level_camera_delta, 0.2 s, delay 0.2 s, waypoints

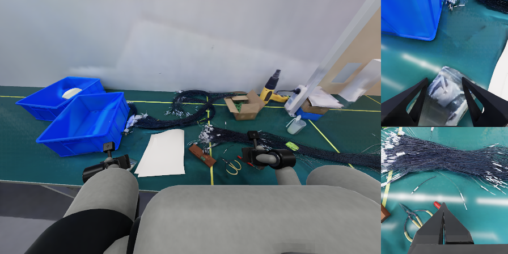R 288 550 341, 1 81 59, 100 -1 0, 0. L -364 585 307, -20 78 60, 94 -2 34, 72. Base. Camera 601, 0 72 69, 100 0 0

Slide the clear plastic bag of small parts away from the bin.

R500500500499499500500 L492500475507499504501 B500500500
